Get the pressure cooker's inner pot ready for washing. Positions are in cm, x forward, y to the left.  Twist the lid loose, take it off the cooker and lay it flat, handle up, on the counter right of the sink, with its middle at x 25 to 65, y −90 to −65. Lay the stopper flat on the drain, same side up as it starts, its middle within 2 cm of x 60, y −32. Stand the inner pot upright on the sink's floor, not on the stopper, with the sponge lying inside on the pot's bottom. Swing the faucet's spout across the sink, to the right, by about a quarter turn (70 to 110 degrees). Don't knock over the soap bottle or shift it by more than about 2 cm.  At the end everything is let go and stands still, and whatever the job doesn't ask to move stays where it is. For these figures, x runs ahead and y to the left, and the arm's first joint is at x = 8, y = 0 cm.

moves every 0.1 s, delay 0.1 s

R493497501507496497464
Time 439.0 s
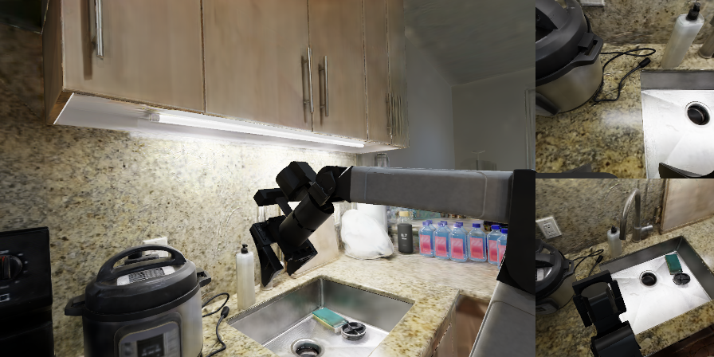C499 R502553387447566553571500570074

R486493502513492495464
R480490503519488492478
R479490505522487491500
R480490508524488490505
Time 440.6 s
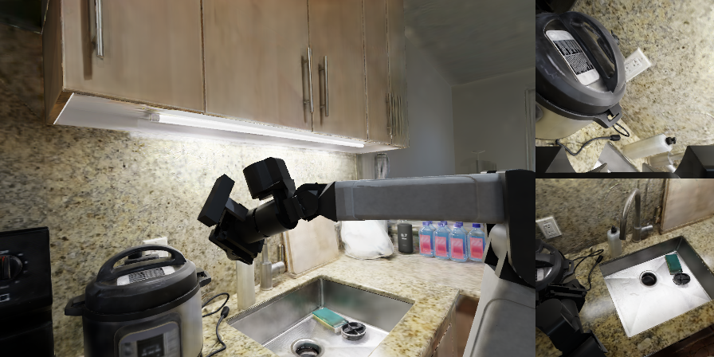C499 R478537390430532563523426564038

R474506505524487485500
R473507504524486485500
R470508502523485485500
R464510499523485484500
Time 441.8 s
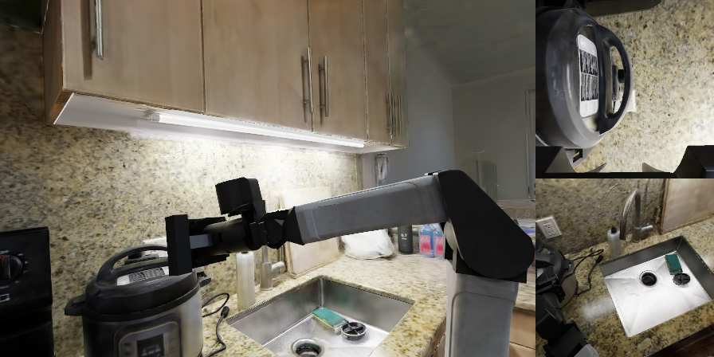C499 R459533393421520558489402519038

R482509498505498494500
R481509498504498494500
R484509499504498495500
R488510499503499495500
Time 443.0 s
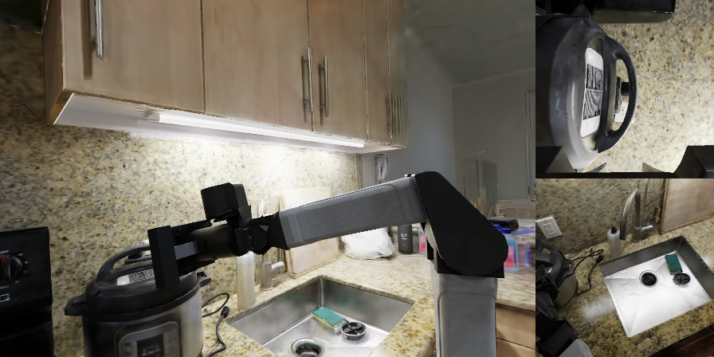C499 R453535392420521556483402512038

hold
hold
R493501508
R485500516
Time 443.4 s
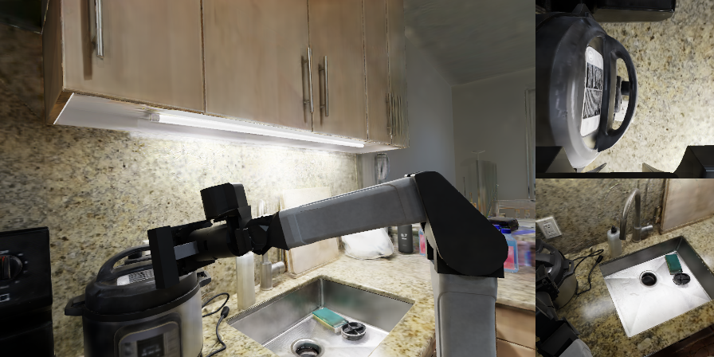C499 R453535392420521557483402512038

R479499522
R478498524
R484497522
R488497518
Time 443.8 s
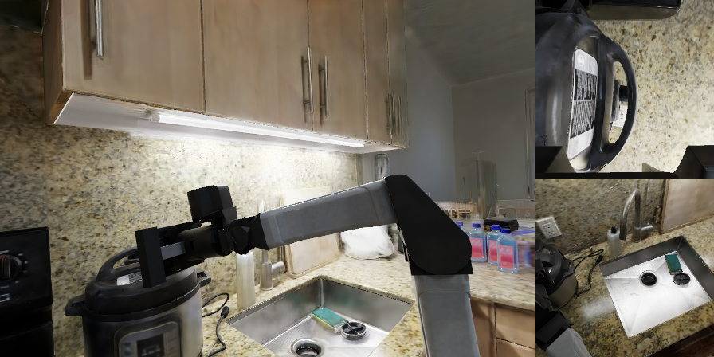C499 R446535397421521558482402512038

R491500516499495500500
R492501516499492499500
R492503518499490499500
R492504517499490499500
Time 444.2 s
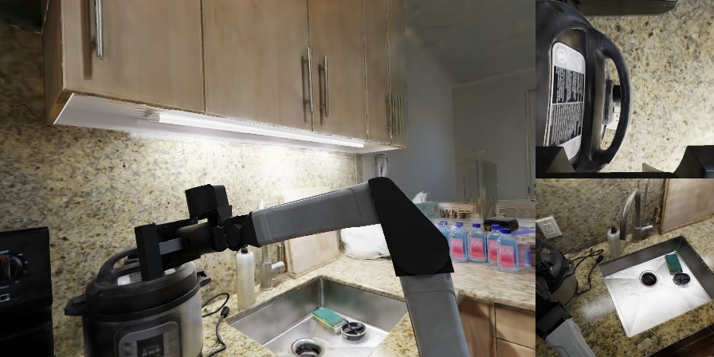C499 R443534401420520556483402511038

R491506517499490499500
R493508514499493499500
R492509515499493499500
R491510516499494499500
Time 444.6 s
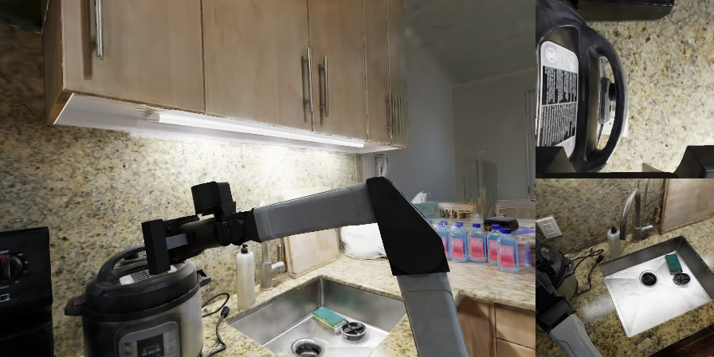C499 R442533403416520551483402510038

R489511517499493499500
R490512516499494498500
R490513515499494499500
R490515512499494498500
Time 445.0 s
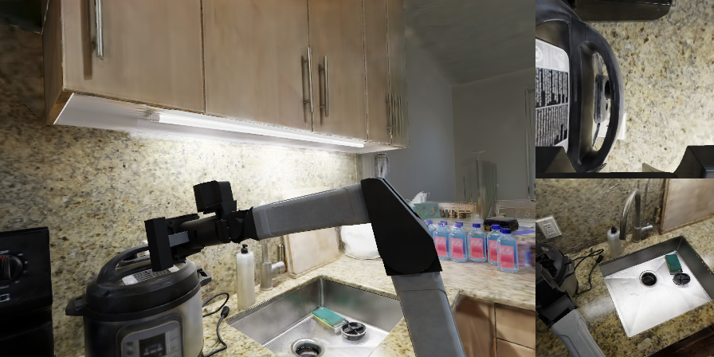C499 R440533407415519549484402509038

R493513505498494498500
R494512502498495497500
R496513502497495497500
R496513501497496497500
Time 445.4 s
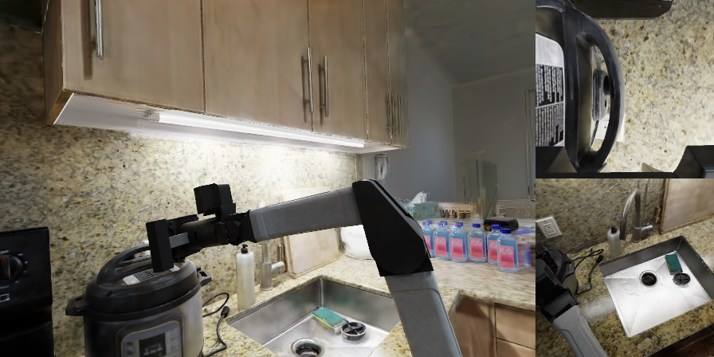C499 R439533408414518548484402508037

R497513501497496497500
R497513501497496497500
R497513500497496497500
R498513500497497497500
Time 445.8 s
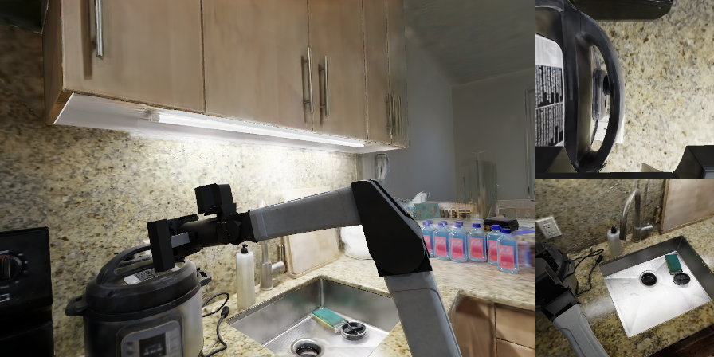C499 R439533409413518546484402507037

R499512499497499497500
R499512499497499497500
R499512499497500497500
R500512500497500497500
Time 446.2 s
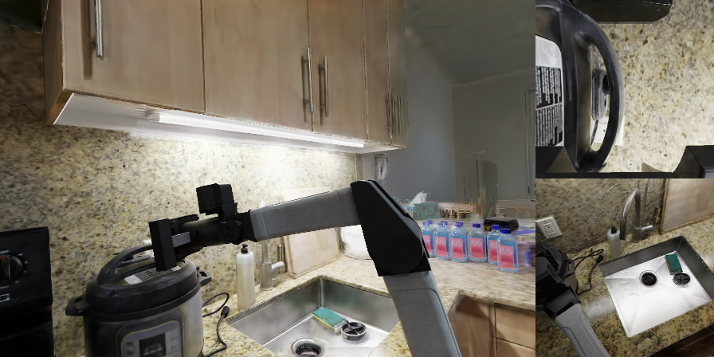C499 R439533409412518545484402507037

R500512499497500497500
R501512500497501497500
R501511500498500497500
R505506496498503497500
R510500493498505497500
R514499490498507497500
R516498486497509497500
R517498485498509497500
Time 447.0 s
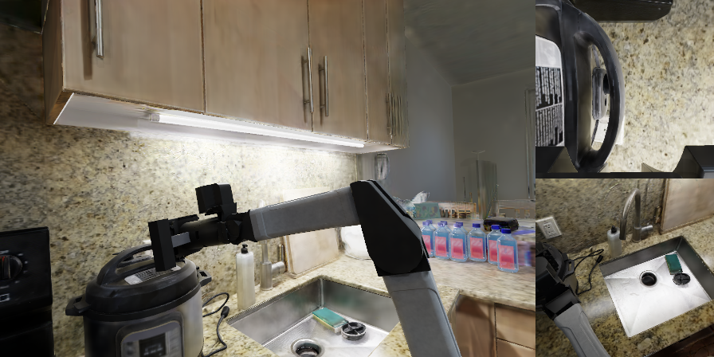C499 R439533409413518546483402508036

R516500485498508498500
R515502486499506499500
R514504486499506499500
R512505486499505499500
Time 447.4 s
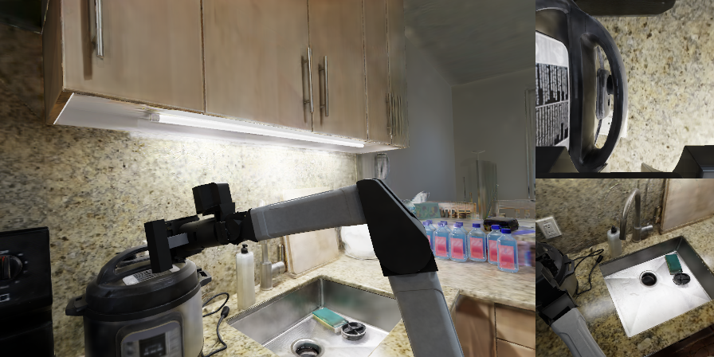C499 R441534407416520551483402510036

R510506486499505499500
R509506487499504499500
R508506488499503499500
R507506489
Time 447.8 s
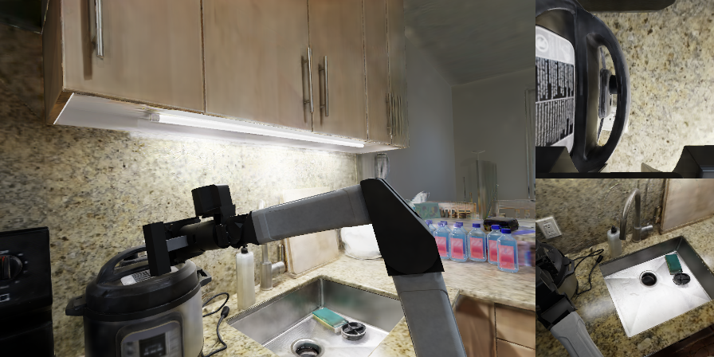C499 R442534406418519554483402510036

R506505489
R506505490
R506505490
R506505490
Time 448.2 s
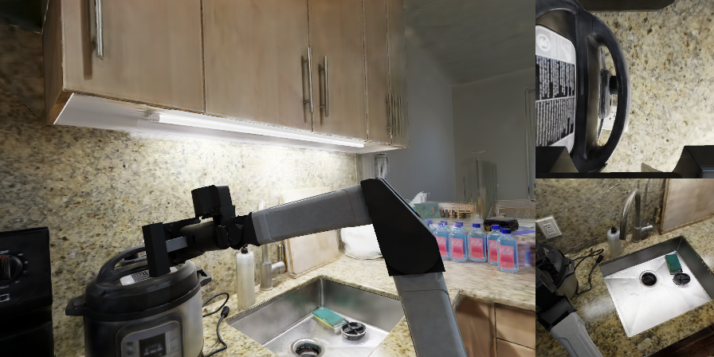C499 R443534406418519555484402510036

R505505491
R504504492
R504504492
R504504492
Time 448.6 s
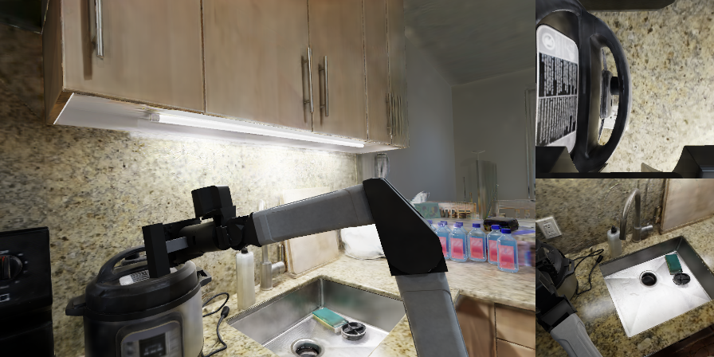C499 R443534405419519555484402510036

R502486496
R499467500
R500465497
R501464495501502503500
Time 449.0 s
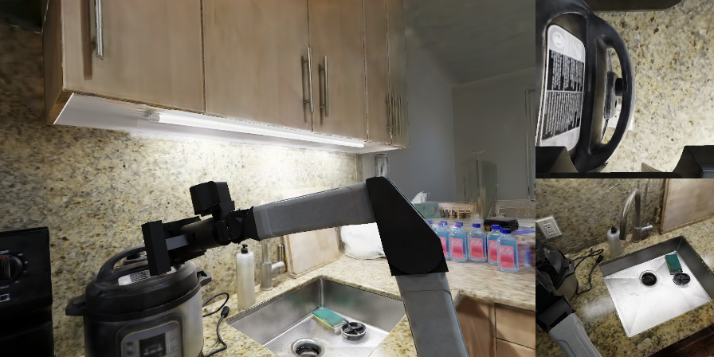C499 R444534404420526555478403514036

R503466493503502506500
R503463493505503508500
R504461492505504509500
R505460490505504509500
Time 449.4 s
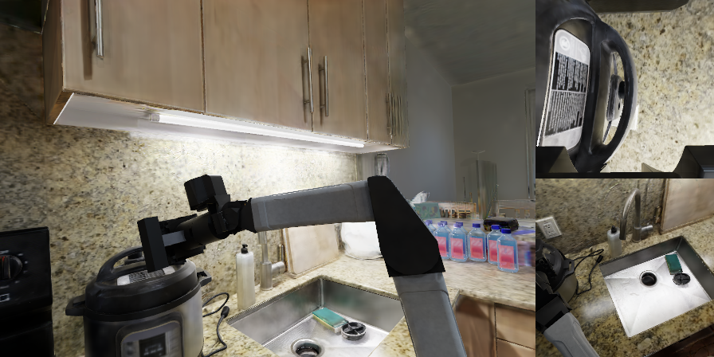C499 R444534403422530555475405516036

R505459489505503509500
R505457492506502510500
R507451501507504513500
R509447506508505514500
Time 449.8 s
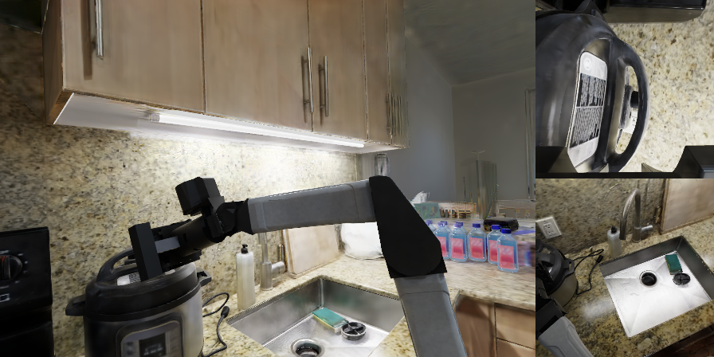C499 R443538398423535553470406518036

R509446507508505515500
R509445507509504515500
R507446506509503515500
R506448505508502514500
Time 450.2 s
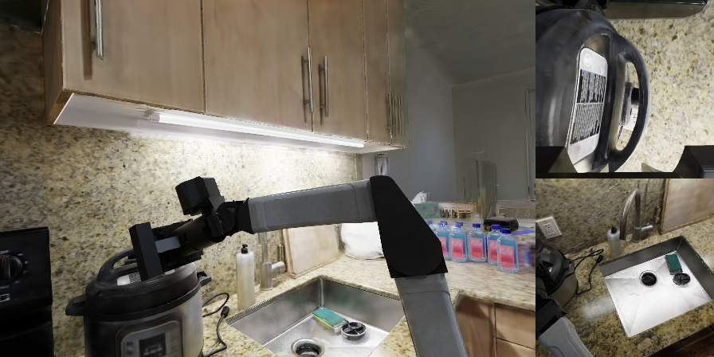C499 R444537399424535555471406519036

R503456504507502513500
R500470503506501510500
R497487502504500505500
R496500503
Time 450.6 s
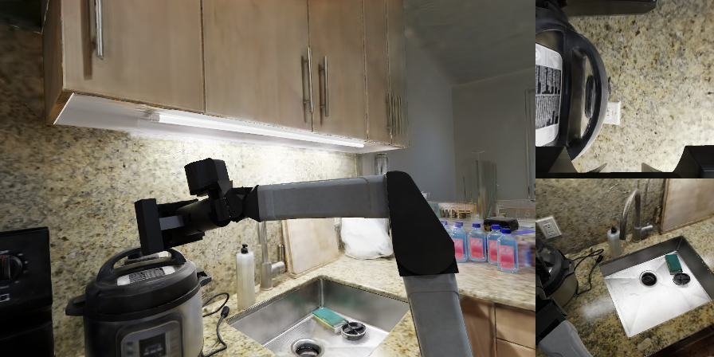C499 R445523399422521558484402513036

R496506502
R496508501
R496509501
R496510501
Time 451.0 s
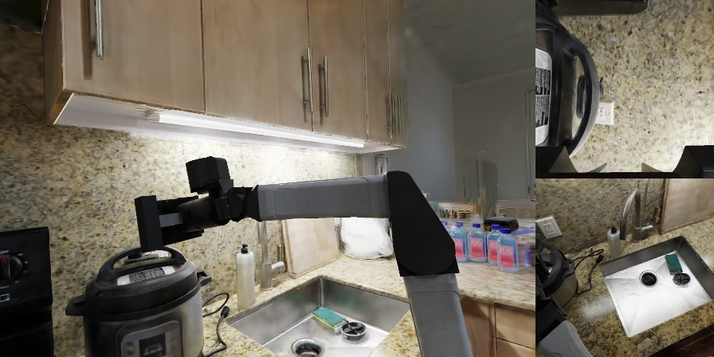C499 R445522399421519559484402511036

R497510501
R497510501
R497510501
R497509501
R497509501
R498507500
R499504500
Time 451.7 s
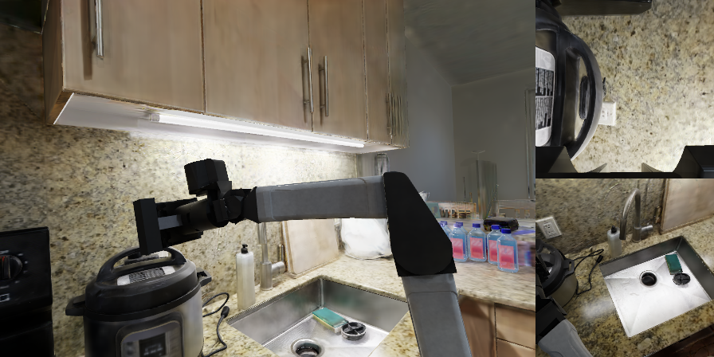C499 R445524399422521558483402512036

R500503500
R500502500
R500502500
R501512497
R501519495
R502523493
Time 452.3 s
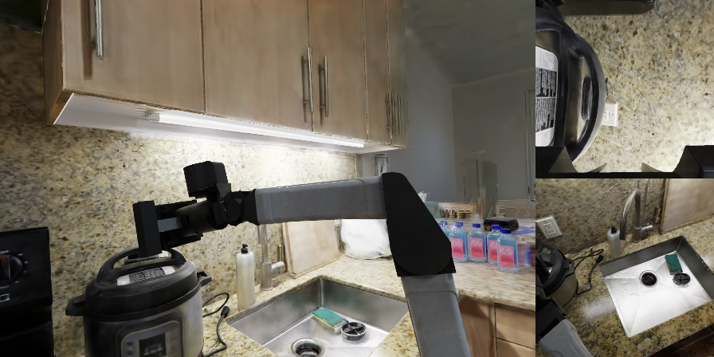C499 R444529399422523558481403513036

R502509493
R502495495501500506500
R502487496502500507500
R502487496502500507500
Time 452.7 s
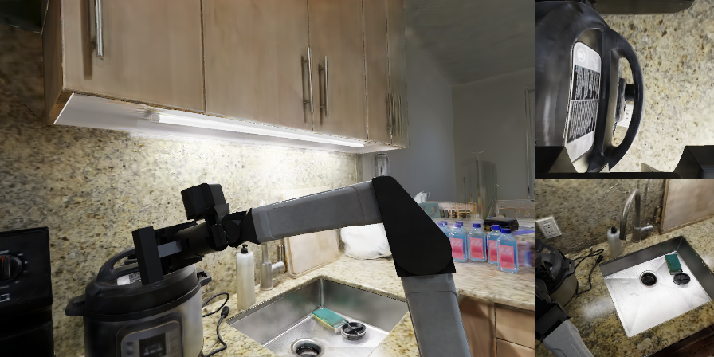C499 R444537399423527558477404514036

R502490495502500506500
R502490495502500506500
R502491496501500505500
R502489496501500505500
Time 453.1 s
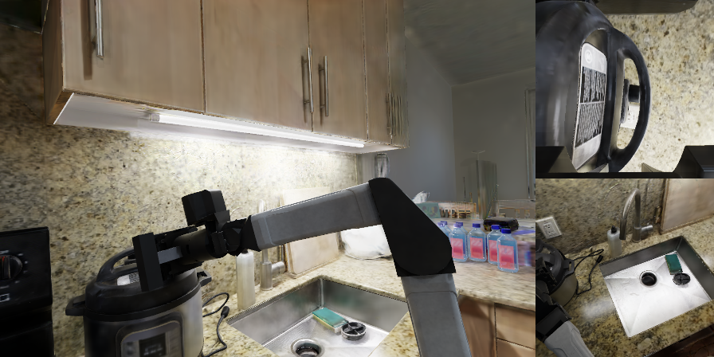C499 R444539399423526558478403514036

R502487496501500505500
R502487496501500505500
R502487496501500504500
R503487495501500504500
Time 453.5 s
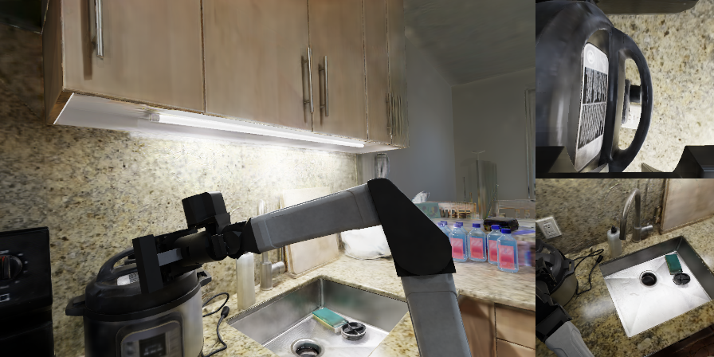C499 R444540400422525558479403513036

R503487495501500504500
R503487496501500504500
R503486496501500504500
R503486496501500504500
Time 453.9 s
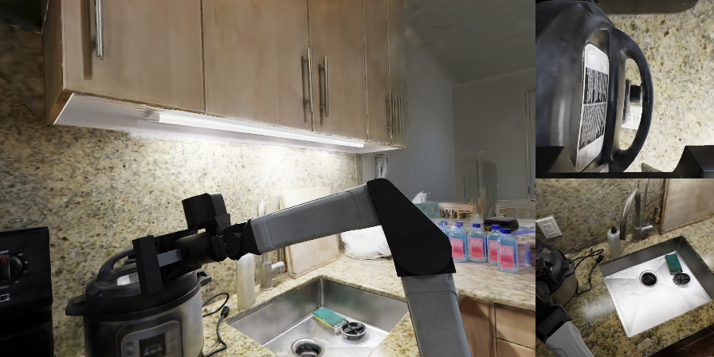C499 R444540400422524558480403513036

R503488496501500503500
R502491496
R500496497
hold
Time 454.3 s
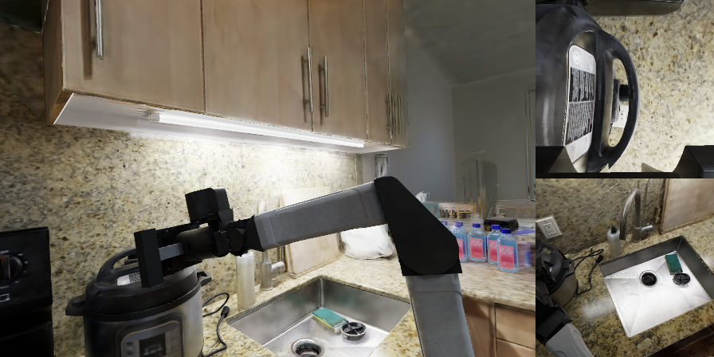C499 R445536398421521558483402512036

R500503501
R500503502
R500503502
R500503501
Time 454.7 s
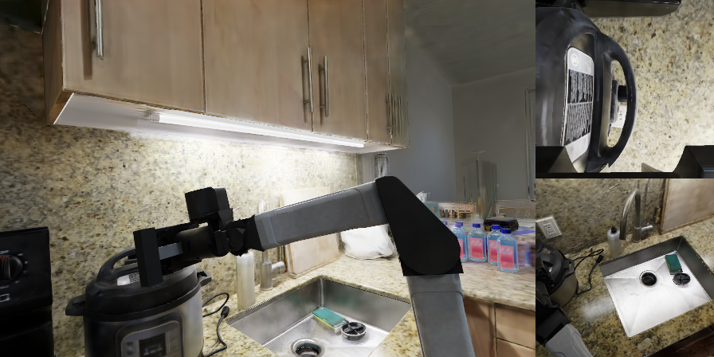C499 R445536398421520558483402512036

R500503501
R500503501
R500503501
R500503501
R500503501
R500503501
R500503501
R500503501
R499503501
R496503506
R492503511
R490503515499497499500
R489502517500495499500
R490502518500493499500
R489502516500492499500
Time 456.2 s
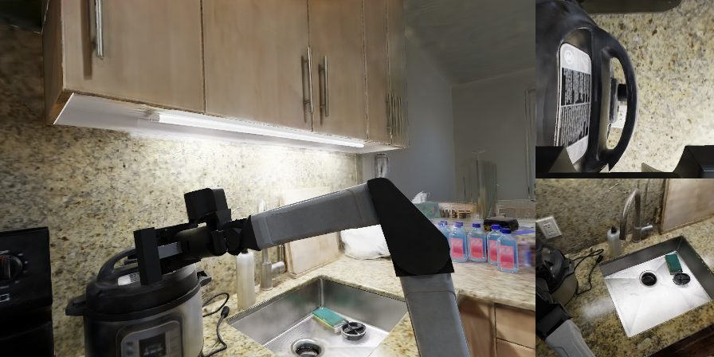C499 R444536401421521558483402512037

R487502513500491499500
R488503511501493499500
R487503510501493499500
R486504510501493499500
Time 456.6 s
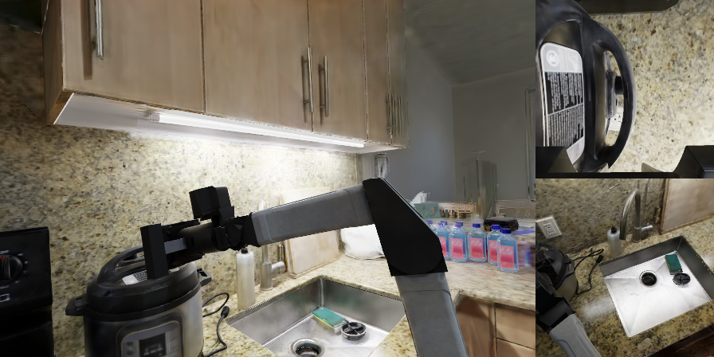C499 R443536404419521554483402513037

R486503510501493499500
R487503508501493499500
R488503506501493499500
R488504506501493499500
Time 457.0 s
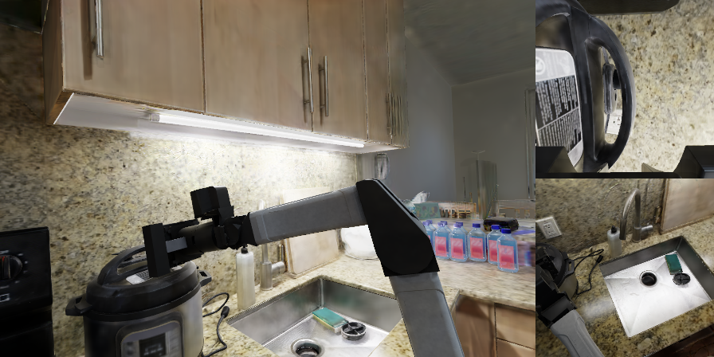C499 R441536407417521552483402512037

R489503505501494499500
R490501503501495499500
R491500502501496499500
R492499502501496500500
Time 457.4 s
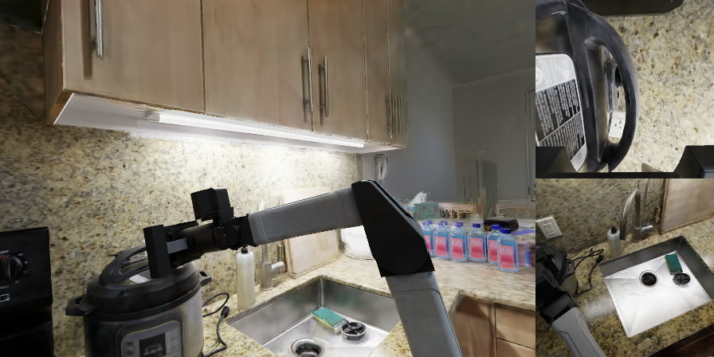C499 R440537408416522550482402512037

R493499502501496500500
R494500502501497499500
R495500501501497499500
R496500501
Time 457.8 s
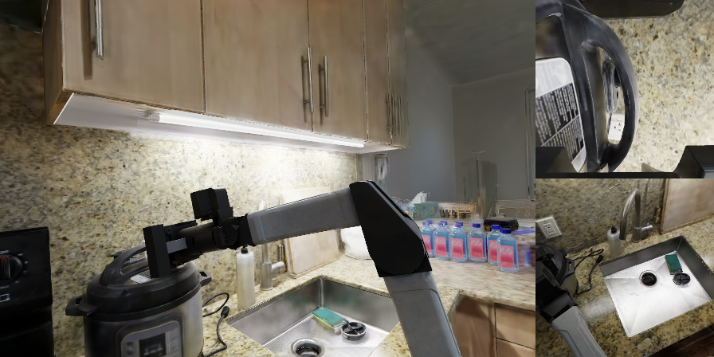C499 R439537408415522549482402512037

R497500500
hold
hold
hold
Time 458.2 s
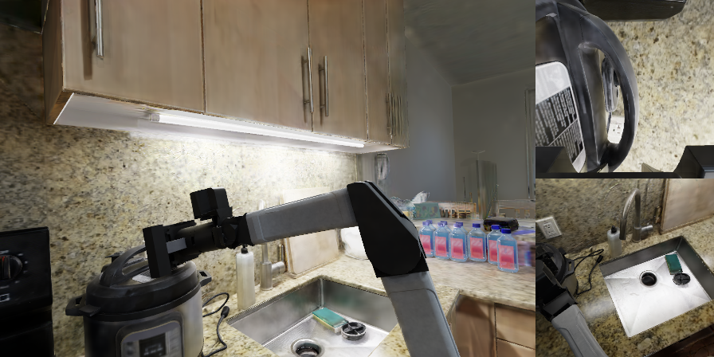C499 R438537408414522547481402511037

hold
hold
R507499498500498500500
R513499495500495500500
R514497484501495501500
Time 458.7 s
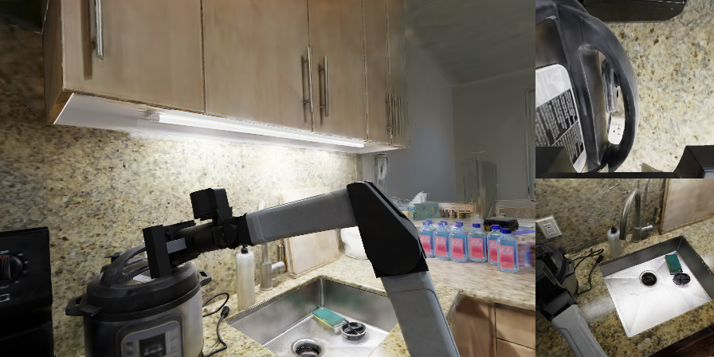C499 R438537408414522546481402511037

R515493472501497502500
R505483461503498505500
R496474455504499508500
R487474461504500509500
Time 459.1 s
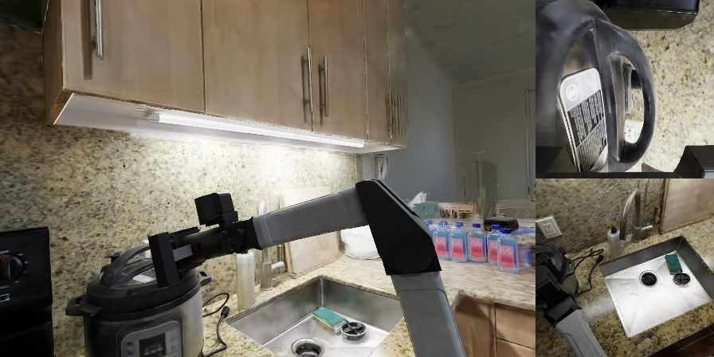C499 R439540400412525541478403510037

R485478473504502509500
R486482493503505508500
R485484506502506507500
R484487510501505506500
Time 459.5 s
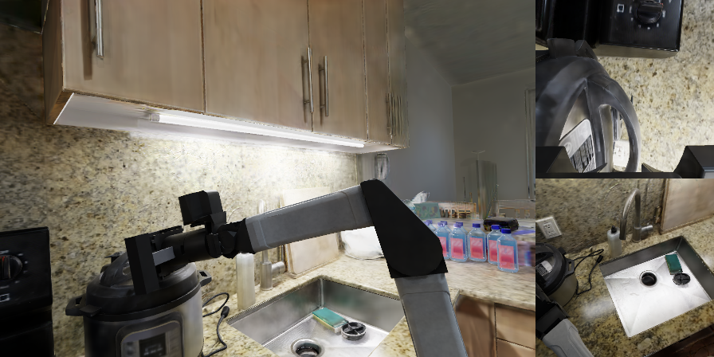C499 R433537393411521540480402507037

R486492508501504505500
R490495506500504504500
R492495505500503504500
R493495505500503504500
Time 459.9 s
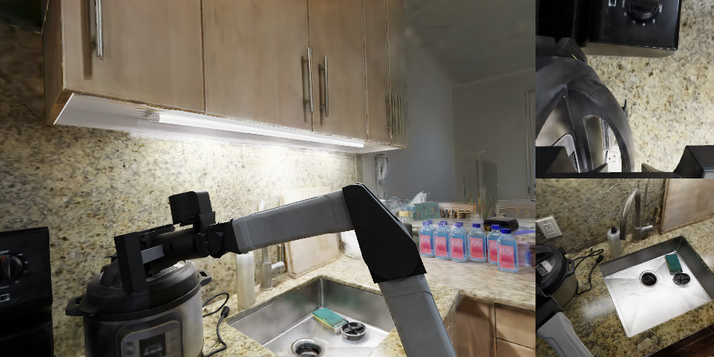C499 R428536396411519541482402507037

R493495505500503504500
R493495505500503504500
R493496505500503503500
R496496504500503503500
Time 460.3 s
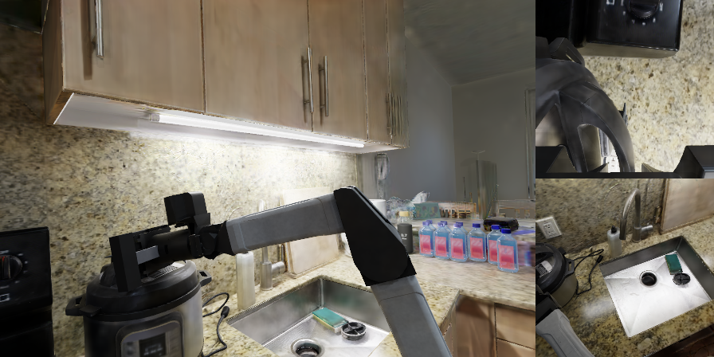C499 R426537397411519541482402506037

R499495503500503503500
R501496502500503503500
R501496502500503503500
R501496502500503503500
R501496502500503503500
R501496501500503503500
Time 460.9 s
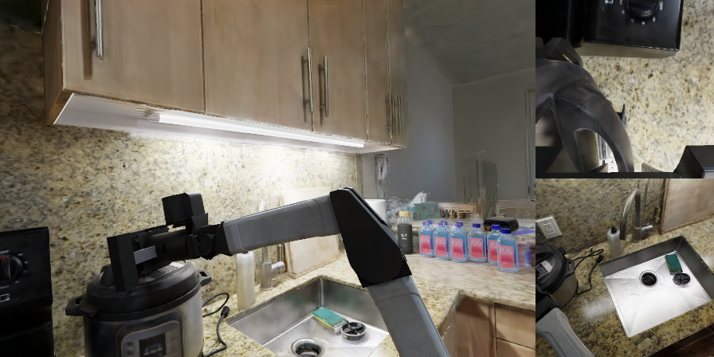C499 R425537398411518542483402506037

R500496501500502503500
R500497500
R499499498
R499501498
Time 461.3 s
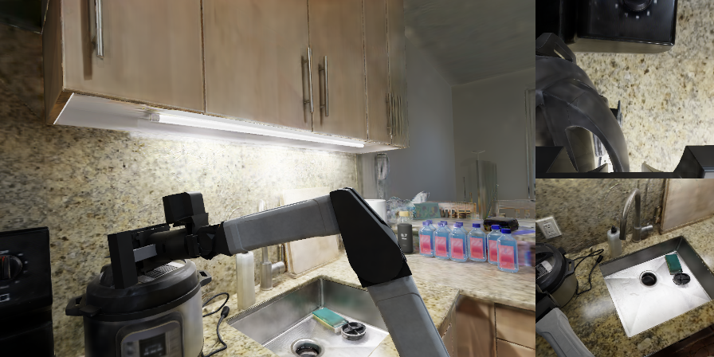C499 R425535399411516544486401507037

R499502498
R499503497
R499504498
R499503498
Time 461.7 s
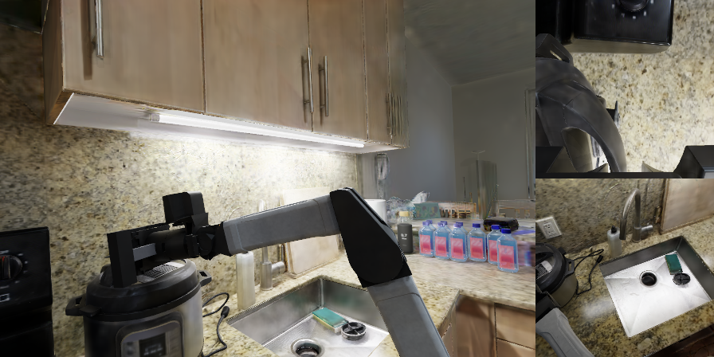C499 R425535398411515544486401506037

R500503499
R500503500
R500503500
R500503500
R500503500
R500503500
R500503500
R500503500
R500503500
R500503500
R500503500499500499463
R500503500499500499463
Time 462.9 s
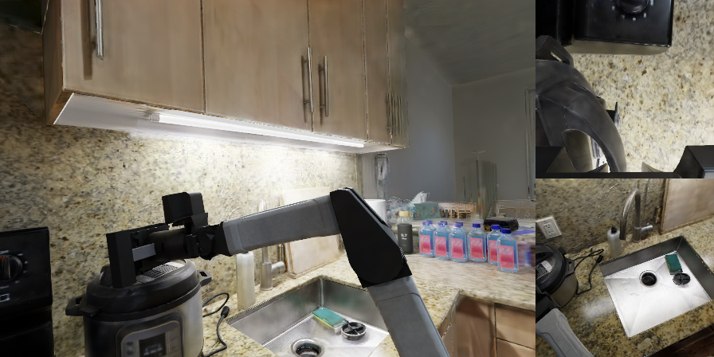C499 R425535398411515544486401507030

R500500500500500499476
R500495500500500501486
R500495500500500501486
R500495500500500501486
R500485500503500507490
R500476500506500513490
R500463500506500513490
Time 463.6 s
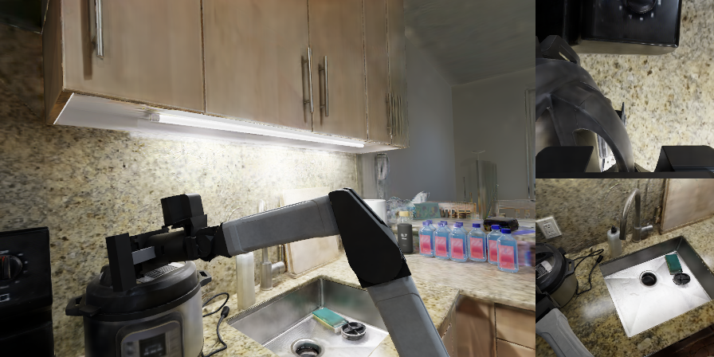C499 R425537398412517544485401507015

R500451500505500513490
R501439500505500511490
R501427500505500511490
R502429499505500513490
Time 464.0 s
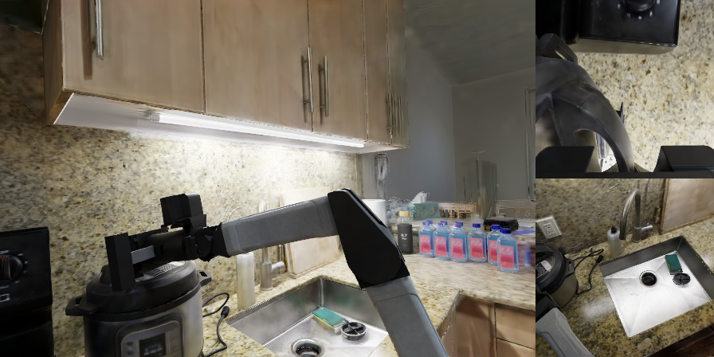C499 R425536399412517544484402507014

R504420498506499515490
R505423496507499516490
R505424496507499517490
R506425495508499518490
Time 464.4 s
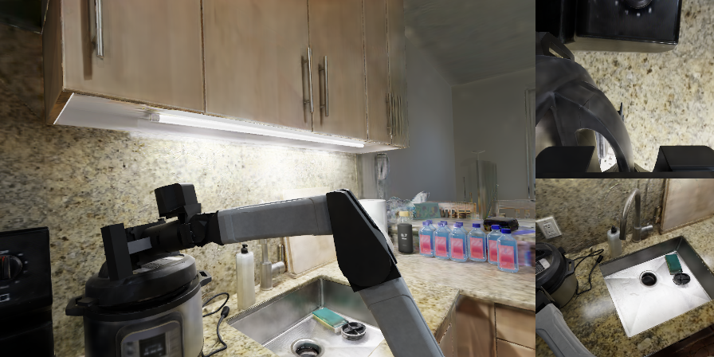C499 R424534399413522545480403509014

R507425495509499519490
R507425495509498519490
R507426495509498519490
R507426495509499519490
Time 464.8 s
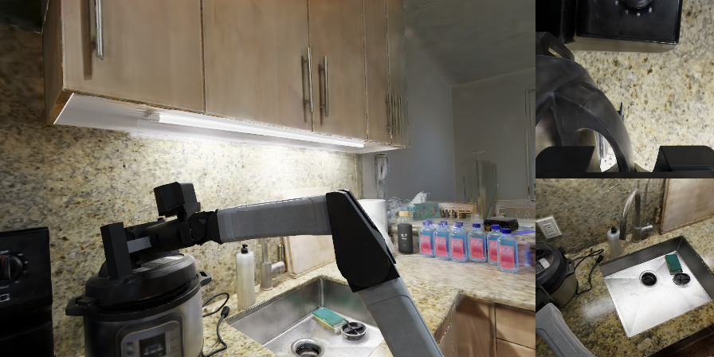C499 R424533399414523545479403510014

R506417495509499519490
R505421495509498518490
R505431495508498517490
R504456496507499512490
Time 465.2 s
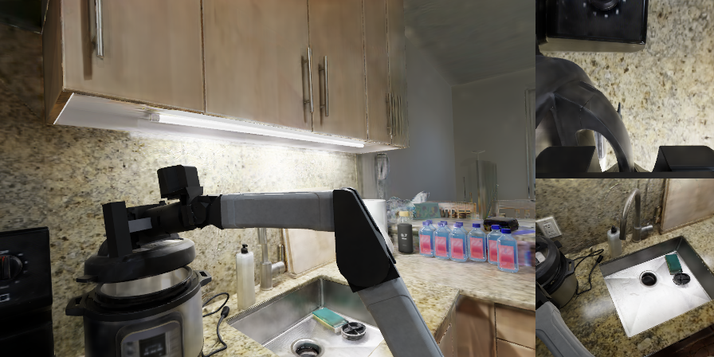C499 R424521399412515545487401507013

R503477498505500507490
R503481498504500506490
R503481498504500506490
R503481498504500506490
R503481499504500506490
R503481499504500506490
R503483499504500506490
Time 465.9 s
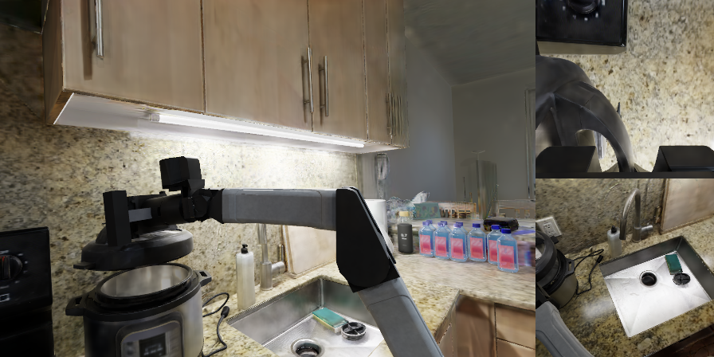C499 R424517399411511544490401505013

R504485499503500505490
R504489499502500504490
R503492499
R502495500
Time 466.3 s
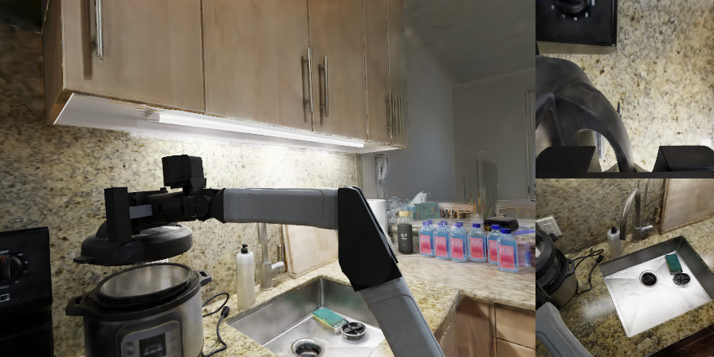C499 R424514398411507544494400503013

R500497500
hold
R514502503500503500490
R529502506500506500490
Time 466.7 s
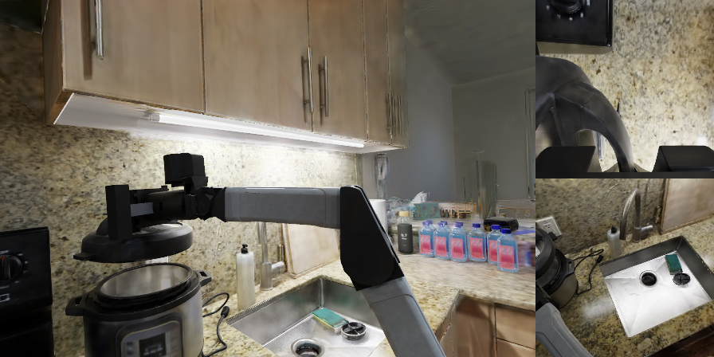C499 R425513398411505544495400502013

R542502509500509500490
R537495511501509502490
R540489515502511504490
R544489520502512505490
